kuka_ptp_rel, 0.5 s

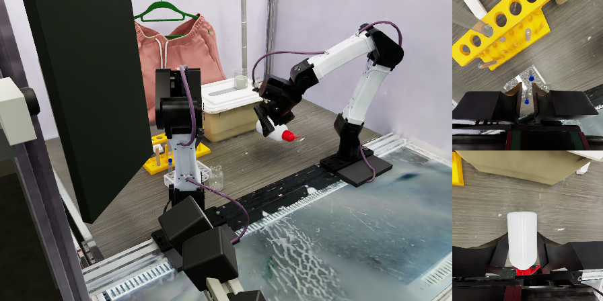R joints 58 73 43 -37 37 42, 200 -135 96, 68 -4 -74, 9 -99 14, 58. L joints -32 73 49 -37 -2 -2, 241 162 109, 43 -23 -87, -49 -87 -1, 24. Camera -684 659 723, 71 -48 -52, -57 -82 0

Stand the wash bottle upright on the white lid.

R: PTP_REL {A1 -2.53, A2 8.75, A3 18.26, A4 -11.60, A5 -2.60, A6 -20.92}
R: GRIP(47.3)
L: PTP_REL {A1 1.66, A2 -0.09, A3 0.03, A4 -0.08, A5 0.64, A6 1.57}
